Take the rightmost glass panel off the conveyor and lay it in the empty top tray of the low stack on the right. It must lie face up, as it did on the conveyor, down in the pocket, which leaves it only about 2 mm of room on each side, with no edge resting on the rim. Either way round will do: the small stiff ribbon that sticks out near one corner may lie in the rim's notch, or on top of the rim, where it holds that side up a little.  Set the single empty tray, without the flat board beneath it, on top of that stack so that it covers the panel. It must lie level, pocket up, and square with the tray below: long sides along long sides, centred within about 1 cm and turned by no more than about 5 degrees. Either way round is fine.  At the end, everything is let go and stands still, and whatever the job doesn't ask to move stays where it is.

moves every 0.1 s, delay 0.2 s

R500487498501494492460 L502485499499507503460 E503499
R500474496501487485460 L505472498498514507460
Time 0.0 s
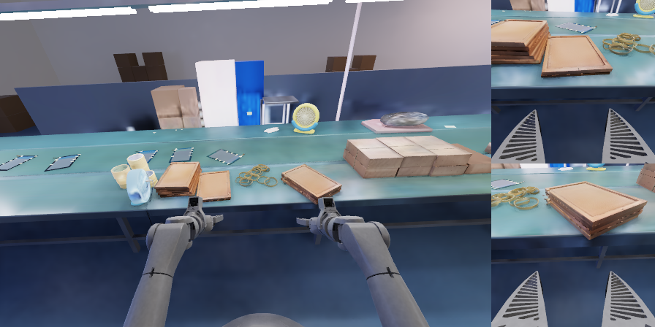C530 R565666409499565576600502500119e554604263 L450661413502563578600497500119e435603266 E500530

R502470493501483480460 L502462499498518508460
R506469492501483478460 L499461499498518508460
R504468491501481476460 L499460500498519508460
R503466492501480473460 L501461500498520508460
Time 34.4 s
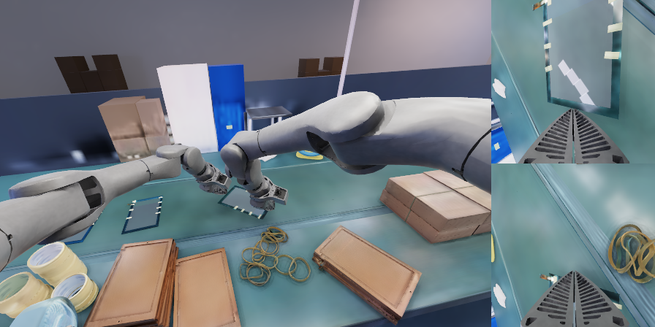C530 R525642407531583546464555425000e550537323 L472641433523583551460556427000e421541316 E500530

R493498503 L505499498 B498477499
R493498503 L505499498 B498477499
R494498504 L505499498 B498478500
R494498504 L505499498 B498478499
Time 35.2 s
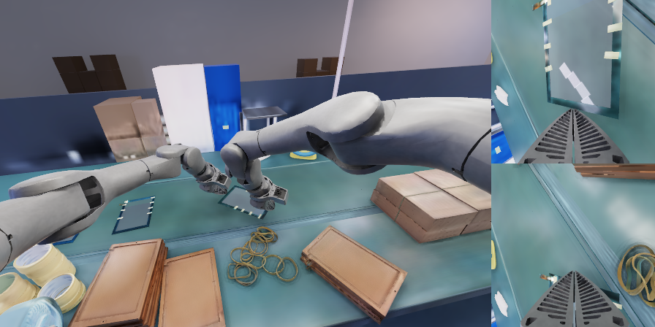C530 R523642406531583546462555425000e547537322 L471642433524583550459556428000e419542316 E500530

R494498504 L505499498 B498477499
R494498504 L505499498 B498477499
R494498503 L505499498 B498477499
R493498503 L505499498 B498478499
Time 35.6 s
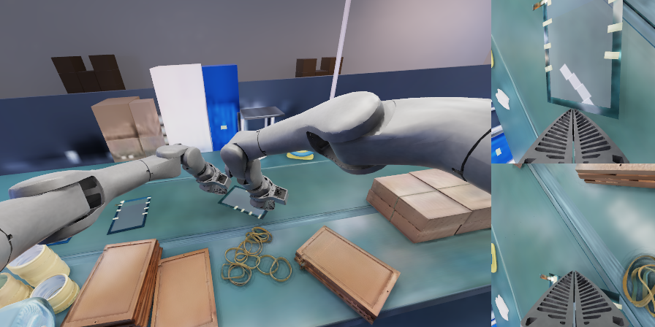C530 R522645404531583546462555425000e546539320 L470644431524583550459556427000e417544314 E500530

R494498504 L505499498 B498478499
R494497504 L505499498 B498478499
R493498503 L505499498 B498478500
R493498503 L505499498 B498478500
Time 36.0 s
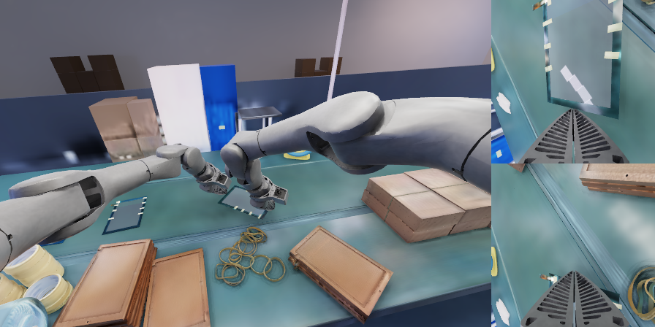C531 R526646400531583546462555425000e550541316 L474645427524583550459556428000e422545310 E500530

R494498503 L505499498 B498477499
R494498503 L505499498 B498477499
R494498504 L505499498 B498477499
R494497504 L505499498 B498477499
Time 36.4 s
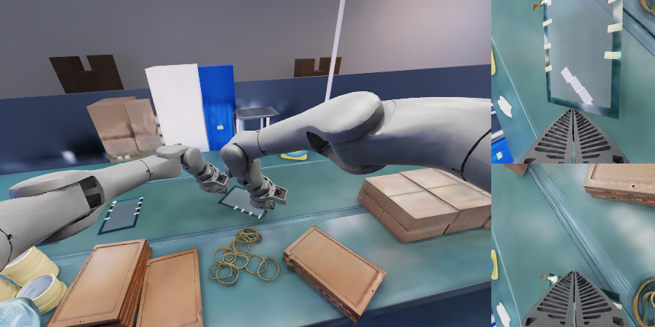C530 R522644400532583545462555426000e545538316 L470643428524583550459556428000e417543311 E500530

R493497504 L505499498 B498478499
R493498503 L505499498 B498478499
R494498503 L505499498 B498478499
R494498503 L505499498 B498478499
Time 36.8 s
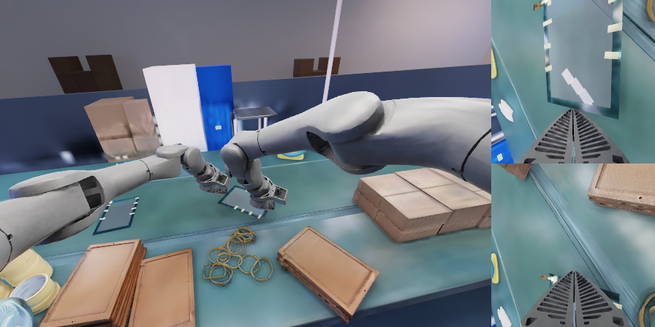C530 R521648402532583545462555426000e544543318 L469647430524583550459556428000e416548314 E500530

R494498504 L505499498 B498478499
R494497504 L505499498 B499477499
R494497504 L505499498 B499477499
R494498503 L505499498 B499477499
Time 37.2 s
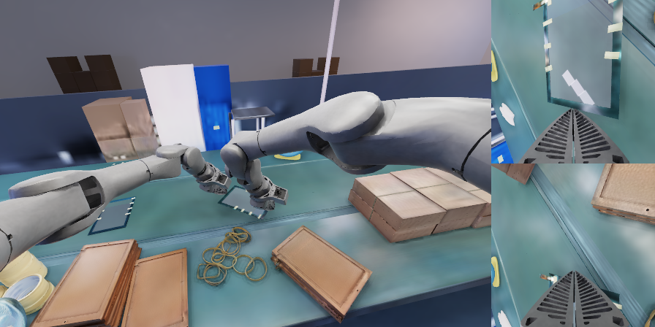C530 R525646405532583545462555426000e548541321 L473645433524583550459556428000e420545317 E500530

R494498503 L505499498 B498477499
R494497504 L505499498 B498478499
R494497504 L505499498 B498478499
R494498503 L505499498 B498478499
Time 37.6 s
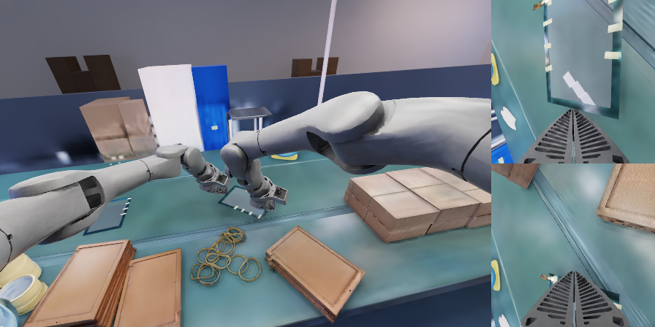C530 R522645404531583546463555425000e547540320 L470644431524583550459556427000e418544314 E500530

R494498503 L505499498 B498478499
R494498503 L505499498 B498477499
R494498503 L505499498 B498477499
R494498503 L505499498 B498477499
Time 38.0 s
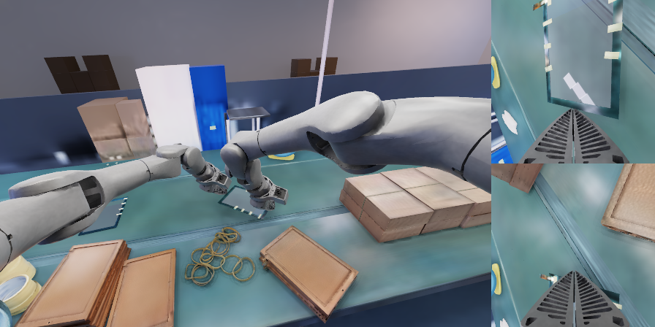C530 R525646400532583545461555426000e548541316 L473645429525583550458556428000e419545312 E500530

R494498503 L505499498 B498477499
R494498503 L505499498 B498478500
R494498503 L505499498 B498478500
R494498503 L505499498 B498478499
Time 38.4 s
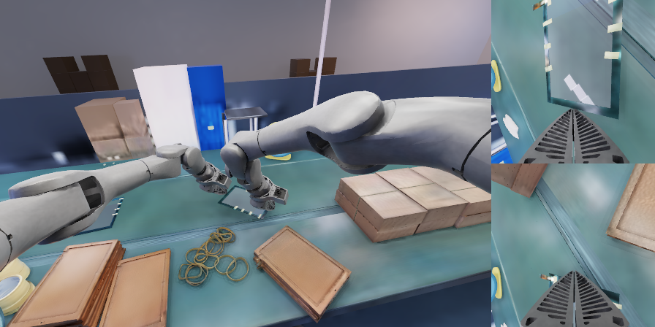C530 R525643406531583546462555425000e549537322 L473642434524583550459555428000e420542317 E500530

R494498503 L505499498 B498478499
R494498503 L505499498 B498478499
R494498503 L505499499 B499477499
R494498503 L505499499 B499477499
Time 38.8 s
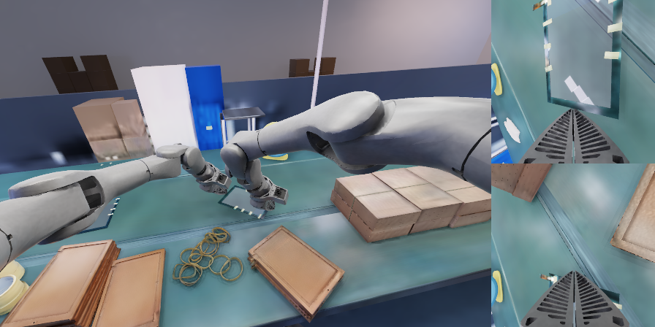C530 R525644406532583545462555426000e548539321 L473643433524583550459555428000e420543317 E500530

R494498503 L505500498 B499477499
R494498503 L505500498 B498482499
R494498503 L505500498 B498488500
R494498503 L505500498 B498492500
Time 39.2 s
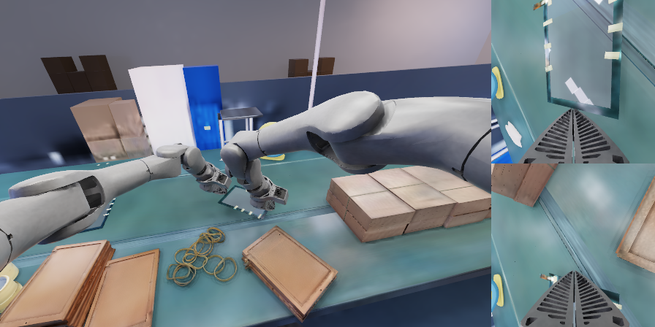C530 R523641406531583546463555425000e546536322 L471640434524583550459556427000e418541317 E500530

R494498503 L505500498
R494498503 L505500498
R494498503 L505500498
R494498503 L505500498
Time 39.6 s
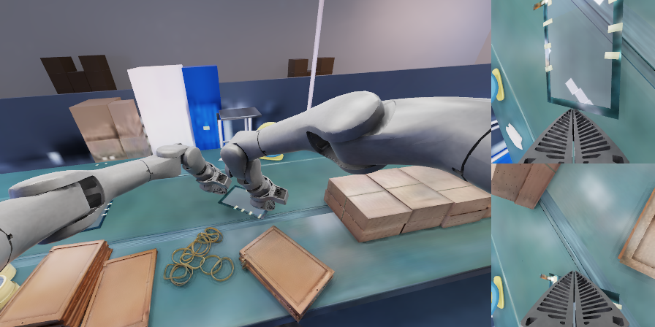C530 R522641406531583546463555425000e546536323 L470640434524583550459556427000e417541317 E500530

R494498503 L505500498
R495497500 L506499496500502500500
R496497497 L507498493
R498495490501501502500 L510497487500503500500
R500494484501502502500 L512498483500503499500
R504492477501503501500 L516497476499504499500
R506491471501504501500e521481505 L519497470499505499500
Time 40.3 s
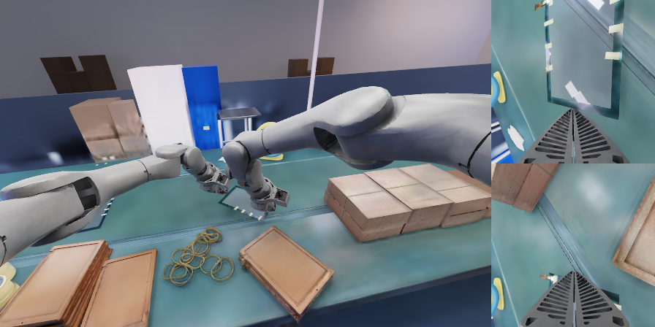C530 R524643399532583545460555427000e551536320 L473641428525583550457556429000e414543313 E500530

R508492467501505501500e522478505 L522496466499506499500
R509489469503505501500 L521498464499506500500
R510492467503505501500 L521500462499507500500
R510494466502505501500 L522502461499507500500
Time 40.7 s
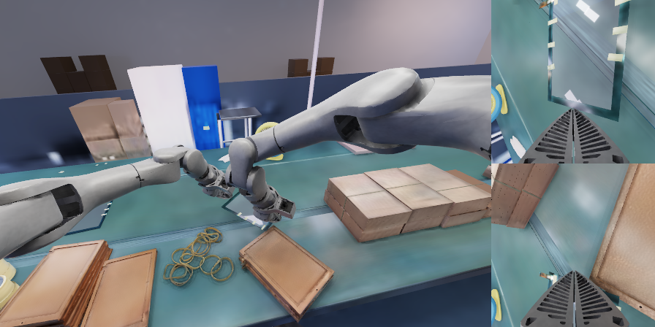C530 R528642382535584542455554429000e560531322 L480639417529583548452556432000e408543309 E500530

R510495465502506501500 L521503461499506500500
R510496465502506501500e507473500 L522503461499506500500
R510496465502505501500e502469499 L522504460499507500500
R507492467502504501500 L519503462500506500500
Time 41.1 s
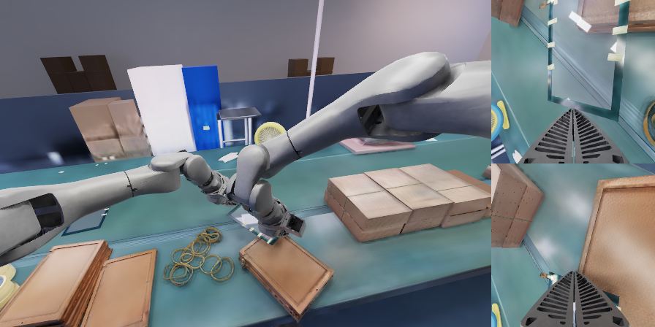C530 R534642365538584539449554433000e566525322 L488638403533583545447556436000e403544305 E500530

R508494466502505501500 L519504461499506500500
R510496465502506500500e497480498 L521504460499506500500
R510497465502506500500e491477498 L521505460499506500500e495510491
R507496467503504501500 L520505462499506500500e496511491
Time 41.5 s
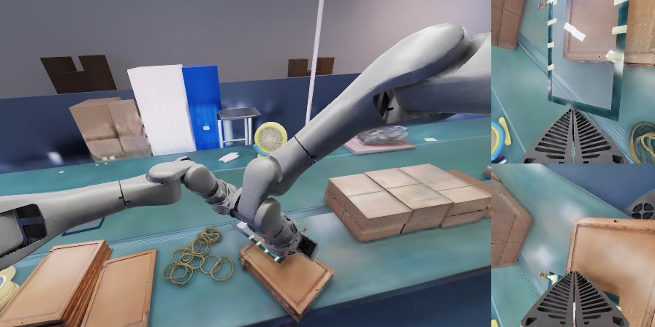C530 R538641347541584535444554437000e568518322 L496639389537583543442556441000e400546301 E500530

R507499468502504501500 L519507462499506500500
R508500470502505500500e488486498 L519506464499506500500
R506501477502504500500e482483497 L516507469499505500500
R502500484502502501500 L512506476499503500500
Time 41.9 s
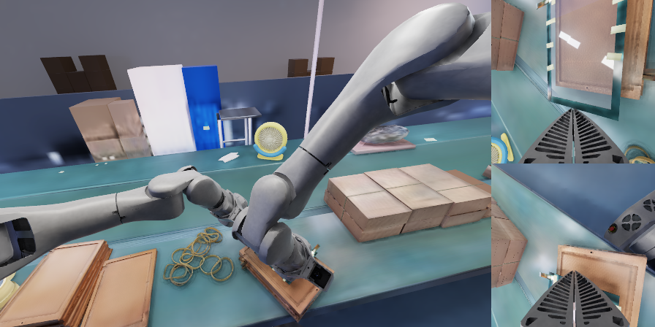C530 R542642331544584532439554442000e565513322 L503640375540583540437556446000e398548299 E500530

R500500491 L508505482
R499501496e483485496 L506505487499502500500
R499500501e483485496 L504504491
R497497507 L503502495
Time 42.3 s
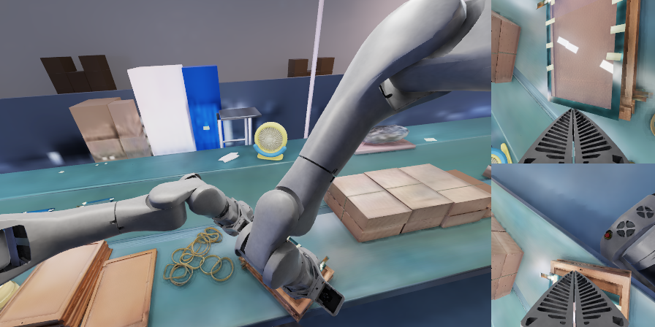C530 R544643324545584531437554444000e561509321 L506641370541583538436556447000e398550298 E500530

R497498506 L502501495
R497499505 L502501495
R497499505 L503502495
R497499505 L503502495
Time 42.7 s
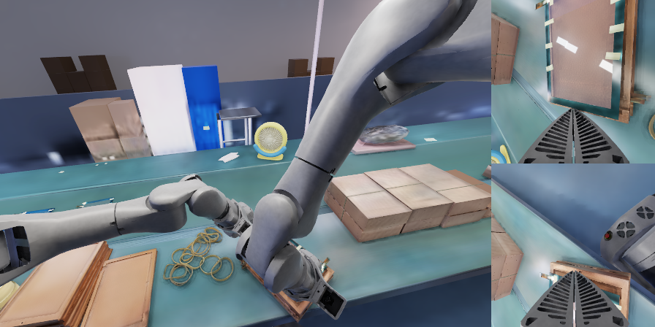C530 R544643324545583532438555443000e557506320 L506641369541583538436556447000e398550298 E500530

R497499505 L503501495
R497499505 L503501496
R497499505 L503502496
R496499505 L503502495
R496499505 L503501495
R496499505 L503501496
R496499505 L503502496
R496499505 L503502496
R496499506 L502501496
R497500506 L502503495
R497502505 L502505495
R497504505e484490496 L502506495
R496505505e481489495 L502507496
R497502507 L502507497
R498503505 L502507496
R498504504 L502507497
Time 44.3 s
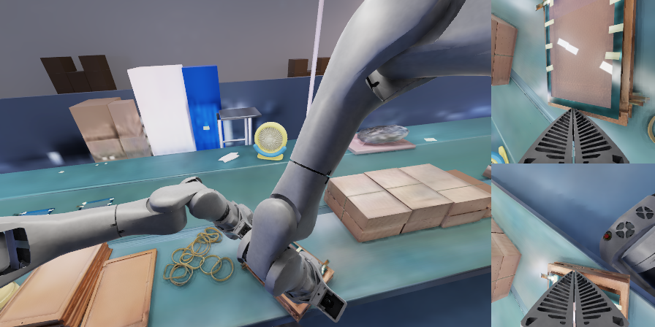C530 R544645324545584532438555443000e554505319 L506643369541583538436556447000e398550298 E500530

R498504503 L502506497
R497503503e495499499 L502504498
R497501503e495498498 L502502498
R497499504 L502501498
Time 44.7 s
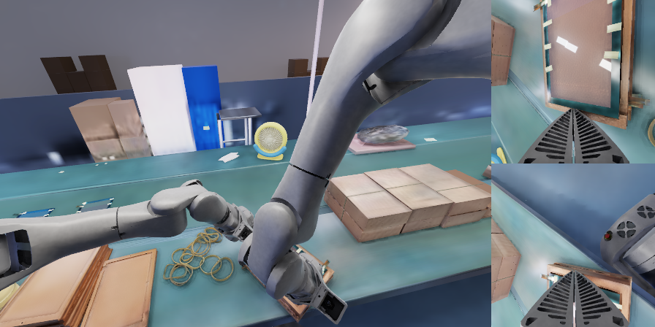C530 R545646324545584532438555444000e553505319 L506645368541583538436556447000e399551298 E500530

R498499505 L501501498
R498499504 L501501498
R498499504 L502501498
R497499504 L502501498
R497499504 L501501498
R498499504 L501501498
R498499504 L501501498
R498499504 L501501498
R497499504 L502501498
R497499504 L502501498
R498499504 L502501498
R498499504 L501501498
R497499504 L501501498
R497499505 L502501499
R497499505 L501501499
R497499505 L501501500
R498500504
R498500503
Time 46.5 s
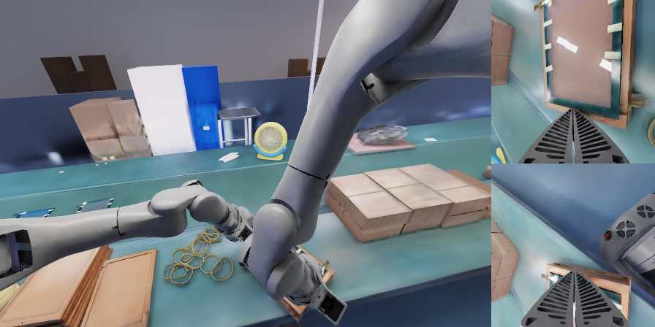C530 R544646324545583532438555444000e552505319 L506645369541583538436555447000e399551298 E500530

R498499503 L502500499
R498499503 L502500499
R498500503 L502500499
R498500503
R498499503
R498499503
R498500504
R498500504
R498499503
R498499503
R498500503
R498500503
R497499503
R497499503
R498500503
R498500503
R497499502501501500500 L502500500
R497499502 L501500501
R498500501
R498500500 L500501500
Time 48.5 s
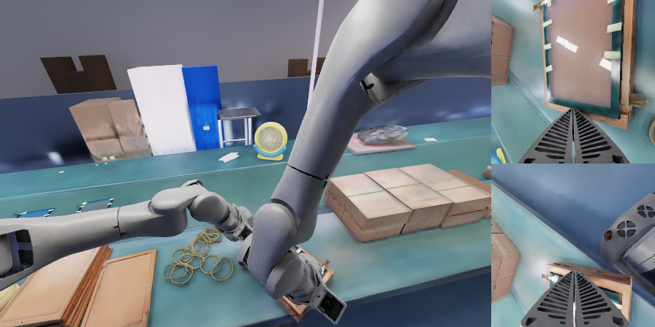C530 R545646325545583532438555445000e552505319 L506645369541583538435556448000e399551298 E500530

R499500500 L499500501
R500499499 L499500501
R501499498 L498500502
R501499498 L497499504
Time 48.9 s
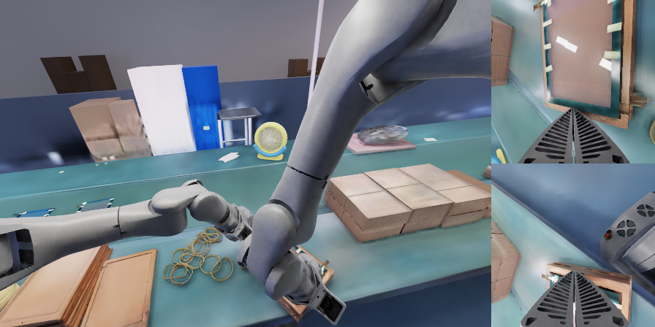C530 R545646324545583532437555445000e552505319 L506645369541583537435555448000e399551298 E500530

R502498499 L496499505
R502495498 L495495506
R503492498 L494492506
R502486499 L495487505
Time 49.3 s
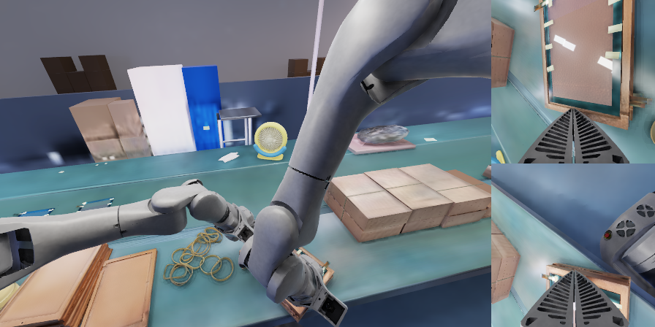C530 R545646324545583533437555445000e552504319 L506645369542583537435556448000e399550298 E500530

R501482500 L496484502
R502488499 L497489503
R503495498e497492497 L496496504
R503498497e496495498 L496499503
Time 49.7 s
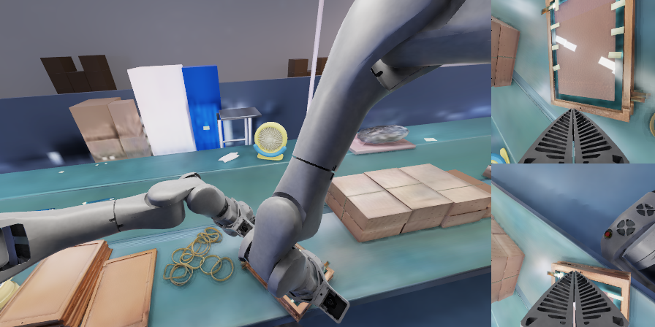C530 R544641324544583534437555446000e553501318 L506640370542583537435556449000e398549298 E500530

R503499497 L496500503
R503500497 L496500503
R503500497 L497500502
R503500497 L497500501
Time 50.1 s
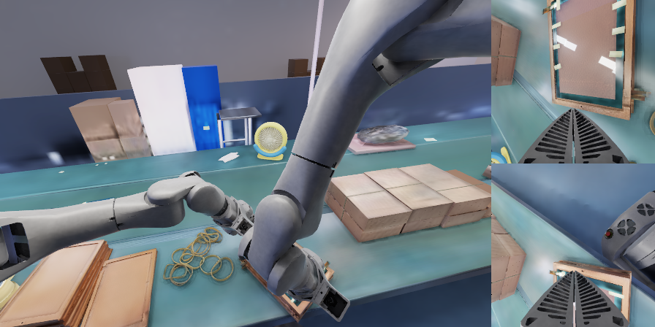C530 R544640324544583534437555446000e553499318 L506640370542583537435556448000e398548298 E500530

R502500498 L498500501
hold
hold
hold
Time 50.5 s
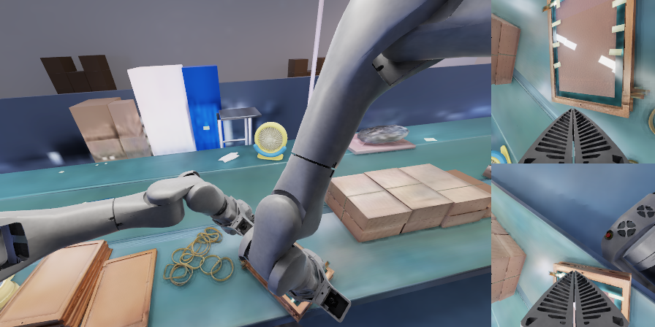C530 R545640324545583533437555445000e552500318 L505640371541583537435556448000e398549298 E500530

hold
R500504500 L500504500
R501508500 L500508499
R500510499 L500510499
R498511500 L500511499
R496510502 L501510499
R496509502 L501509499
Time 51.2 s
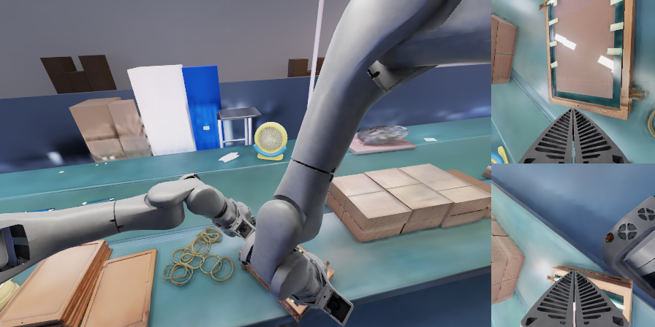C530 R547643323546583532438556444000e552501318 L504643370541583537436555447000e398549298 E500530

R496507502 L501506500
R496506502 L501505500
R496505503 L502504500
R496504503 L502504499
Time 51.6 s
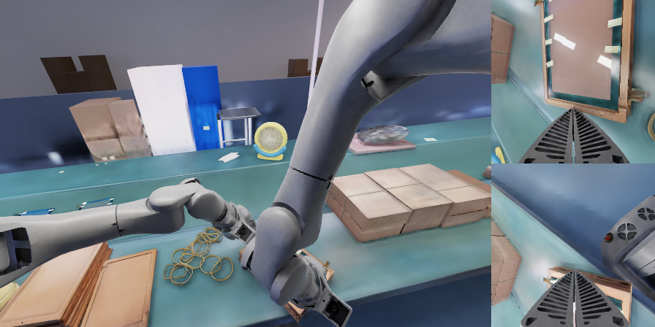C530 R547646322546583532438556444000e551504319 L504645370541583537436555447000e398550298 E500530

R495502504 L502503499
R494502505 L501502499
R494502505 L501502499
R495501504 L501502499
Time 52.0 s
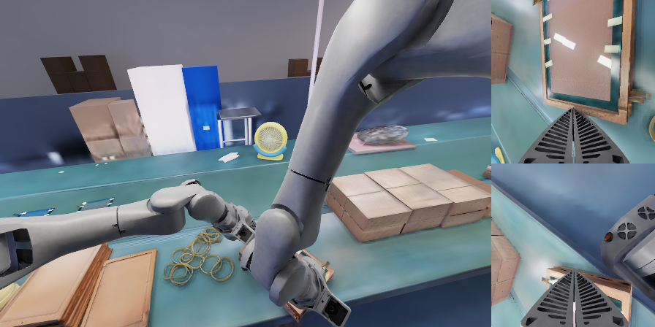C530 R546647323545583533438556445000e551504319 L504646370541583537436556447000e398551298 E500530

R495501503 L501502499
R495501503 L501502499
R496501502 L501502499
R495501502 L500502499
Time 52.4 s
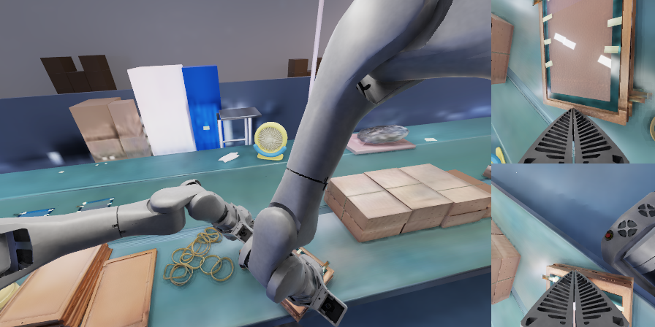C530 R545647325545583533438556445000e551505319 L505646371541583538436556448000e398551298 E500530

R496501501 L500501499
R496501500e504503501 L500501498
R497498499 L499499498
R497495498 L499497499
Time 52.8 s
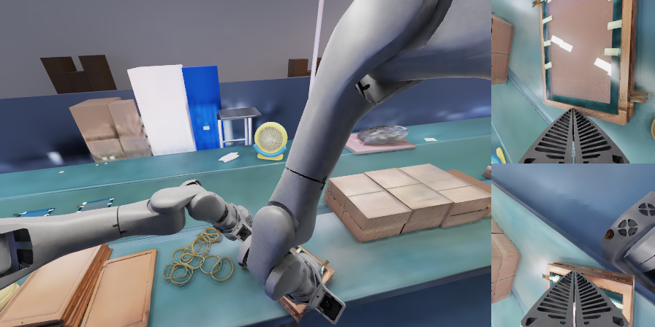C530 R545647325545583533438556445000e551505319 L505646371541583538436556448000e398551298 E500530

R498490499 L500492499
R499486500 L500487499
R502486498 L501483501
R503486497 L500483503
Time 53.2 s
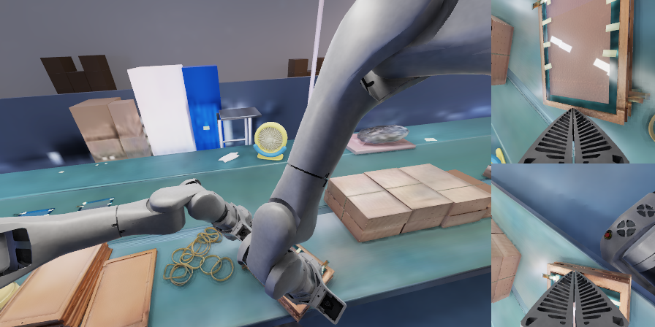C530 R544644324545583533437555445000e552503319 L505644370541583537435555448000e398550298 E500530

R501491499 L500489503
R499496501 L500495502
R498499501 L500498500
R498499502 L500498500
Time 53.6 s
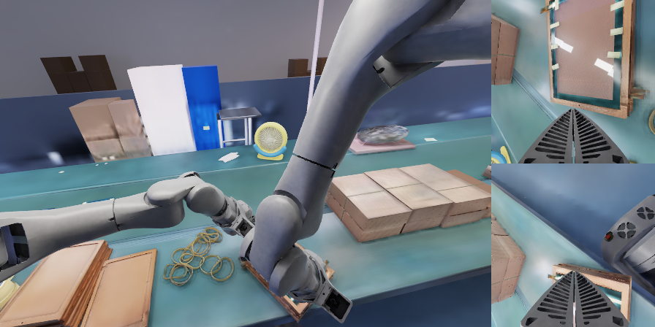C530 R546641323545583532438555445000e553500318 L505641370541583537435556448000e398549298 E500530

R498499502e497496498 L500498500
R498499502e497496498 L499498501
R497500502 L500498501
R498500501
hold
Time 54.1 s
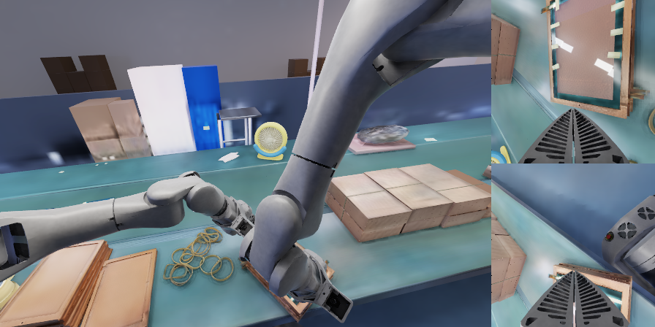C530 R546640323545583533438556445000e553499318 L505640371541583537435556448000e398548298 E500530

hold
hold
hold
hold
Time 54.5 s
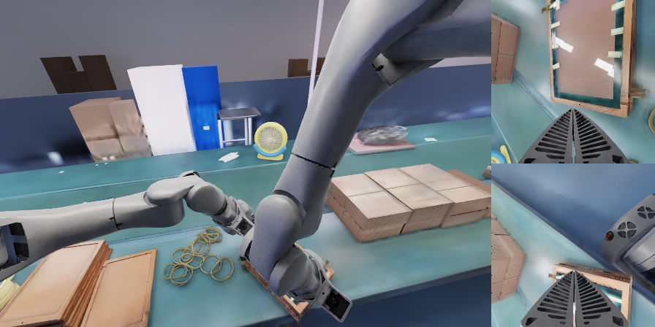C530 R545640324545583533438556445000e554497317 L505640371541583537435556448000e397547297 E500530

R502489500499500502500 L489495497499502502523
R505477501498500503500 L478490493497504504523
R513466504496500504500 L466487490496505505516
R519460505496499505500 L459487487495506506500
R531457509496500505500e554450469 L451490483495507508500
R538458510495500505500e562455461 L446491481495507508500
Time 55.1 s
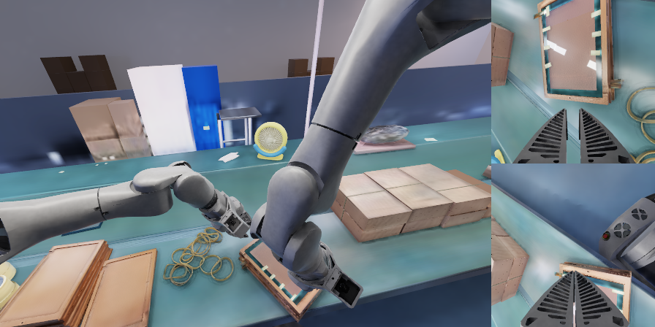C530 R549629324539587529434549443000e566486311 L494636366538588529429548449022e392541294 E500530

R545463513495500506500 L441493477494508509500
R550469514495500507500 L438496476493508509500
R551476513495501507500 L436498475493508509500
R551481514495501507500 L435500475493508510500
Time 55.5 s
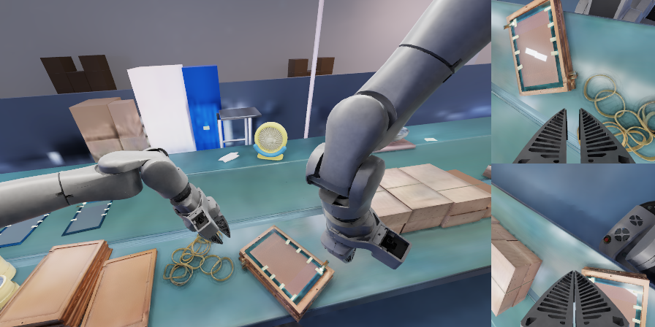C530 R566616329531592523430538439000e590473296 L472633356530594516418534454022e386532286 E500530

R548487512495501506500 L436503474492508510500
R545491511495501505500e550528470 L438505474492508509500
R538495508496501504500e543534477 L441507476493508509500
R533499503496501504500 L444509478493508508500
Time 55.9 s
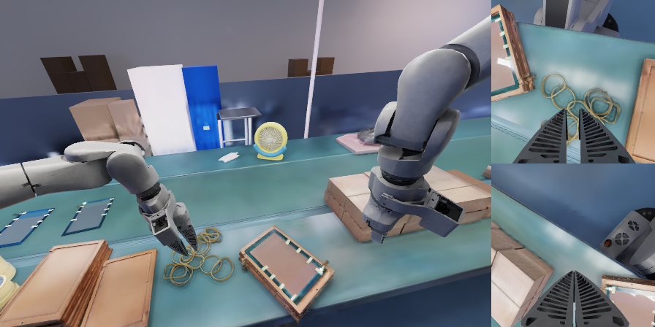C530 R585610335523596517428528437000e610476281 L447634346518598503409518462022e383526281 E500530

R519500500497501502500 L450511481494507507500
R509500497 L454512484494506507500
R505501495e510517499 L461513488495505506500
R504501495e511519499 L468514492496504505500
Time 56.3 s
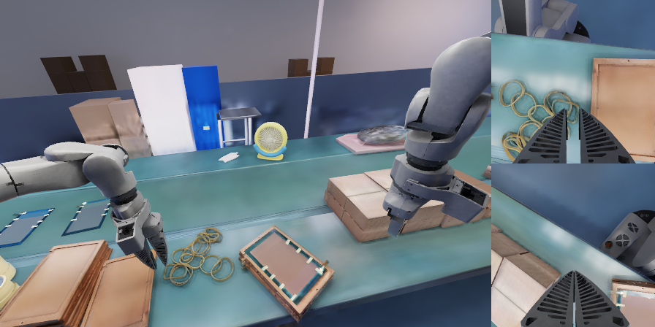C530 R592610337519597515426524437000e620484276 L426638338507599493405505470022e382526279 E500530

R504503494 L481509496498502503500
R504502495 L493503499
R503501497 L497501500
R502500498 L498501500
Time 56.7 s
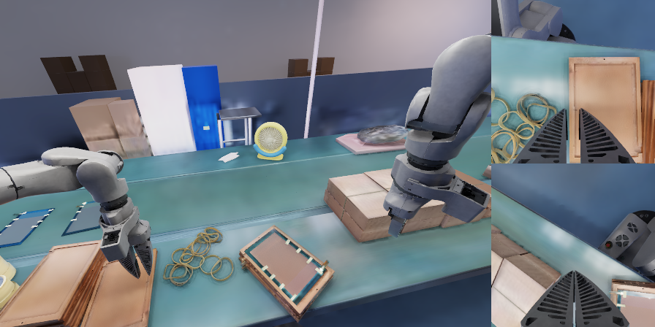C530 R593610336519597514426524437000e622487276 L419641336503599489404500473022e383526280 E500530

L498501500
L498501500
hold
hold
